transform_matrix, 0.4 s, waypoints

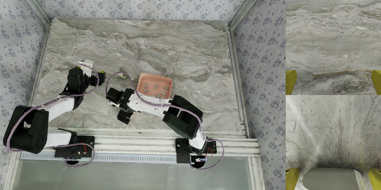R 168 33 12, 2 4 -100, 91 -42 0, 88. L 370 234 76, 84 -16 -52, -20 -98 -3, 93. Camera -31 -37 909, 31 0 -95, 3 -100 0
right matrix: 0.421 0.907 0.020 0.168 0.906 -0.422 0.043 0.033 0.048 0.000 -0.999 0.012; gripper: 0.088
left matrix: 0.507 -0.203 0.838 0.370 -0.135 -0.979 -0.155 0.234 0.852 -0.035 -0.523 0.076; gripper: 0.093

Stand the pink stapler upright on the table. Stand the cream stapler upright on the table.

right matrix: 0.382 0.902 0.199 0.170 0.802 -0.431 0.413 0.027 0.458 0.002 -0.889 0.065
left matrix: 0.491 -0.605 0.627 0.368 -0.380 -0.796 -0.471 0.125 0.784 -0.007 -0.621 0.068; gripper: 0.088
